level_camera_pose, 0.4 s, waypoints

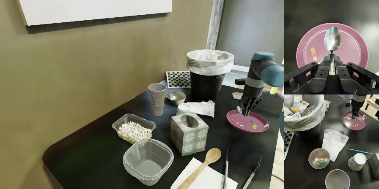R 515 492 696, 0 100 -1, 100 0 8, 6. Camera 553, -2 47 88, 100 4 0
R629623424500600499600500508006

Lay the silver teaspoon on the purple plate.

R625631423500600500600500507000
